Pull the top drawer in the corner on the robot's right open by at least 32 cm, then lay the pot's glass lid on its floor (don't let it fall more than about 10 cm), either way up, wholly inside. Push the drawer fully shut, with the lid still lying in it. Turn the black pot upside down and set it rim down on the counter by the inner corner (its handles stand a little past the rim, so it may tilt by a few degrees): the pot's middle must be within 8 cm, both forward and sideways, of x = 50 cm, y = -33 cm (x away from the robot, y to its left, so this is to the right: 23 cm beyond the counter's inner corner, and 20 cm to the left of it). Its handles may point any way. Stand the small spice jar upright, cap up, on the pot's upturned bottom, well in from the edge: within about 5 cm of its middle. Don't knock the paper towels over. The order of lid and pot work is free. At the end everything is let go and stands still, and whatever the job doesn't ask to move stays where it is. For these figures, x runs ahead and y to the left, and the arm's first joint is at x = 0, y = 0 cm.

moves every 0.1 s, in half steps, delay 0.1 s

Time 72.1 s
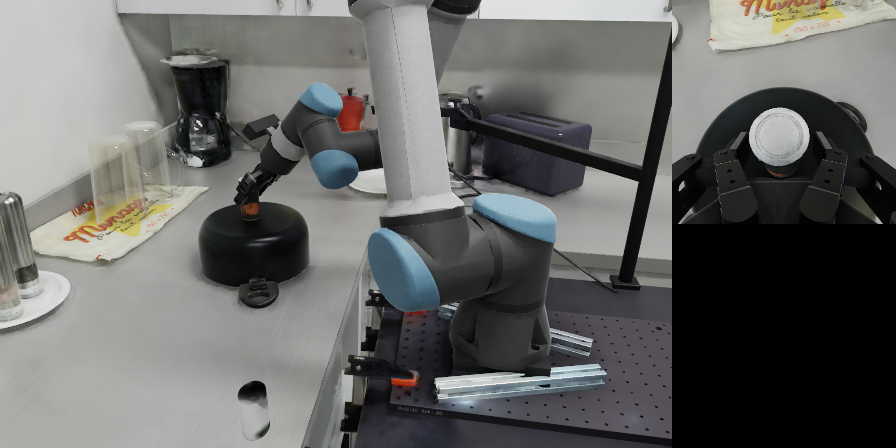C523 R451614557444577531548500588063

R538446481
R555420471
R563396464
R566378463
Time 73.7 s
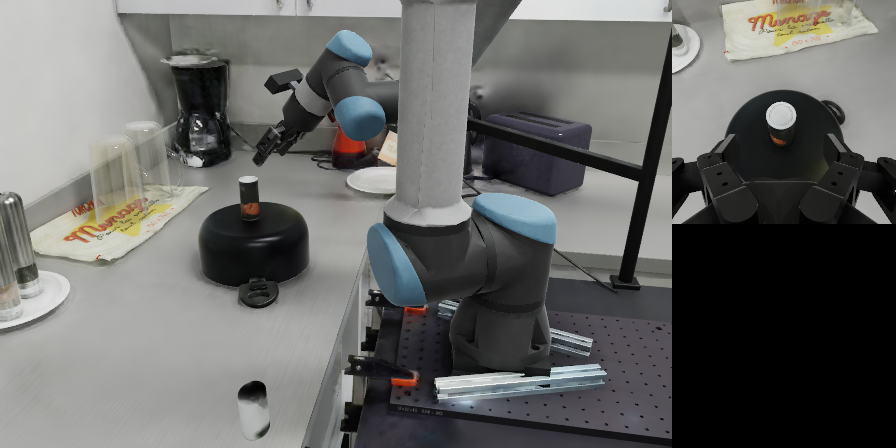C523 R464590551444577531548500588074

hold
hold
hold
hold
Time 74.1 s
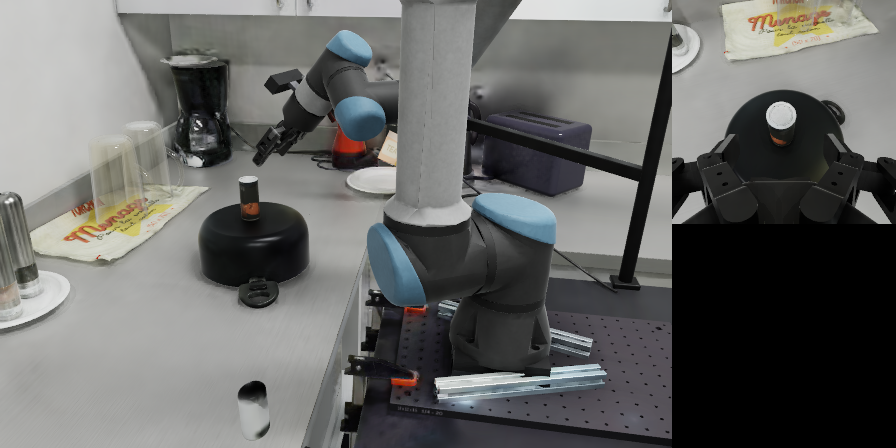C523 R464590551444577531548500588074

hold
hold
hold
hold
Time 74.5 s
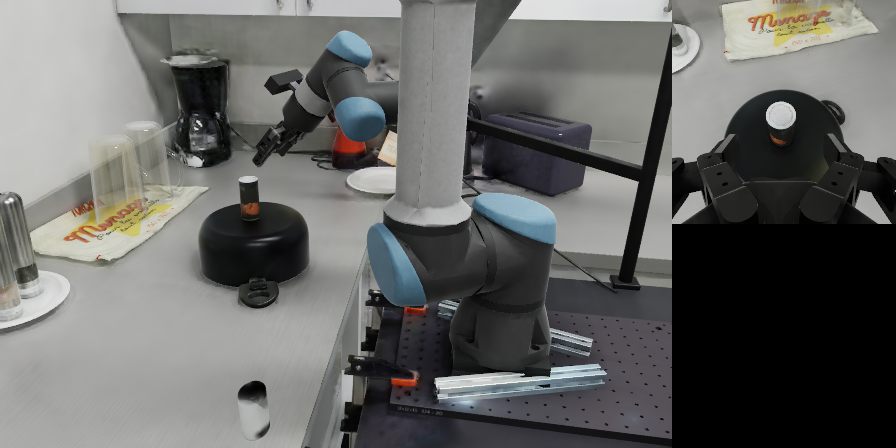C523 R464590551444577531548500588074

hold
hold
hold
hold
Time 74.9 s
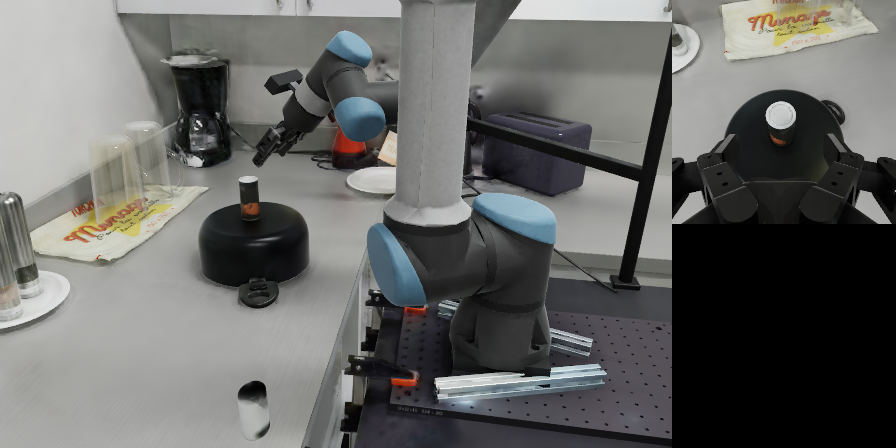C523 R464590551444577531548500588074

done
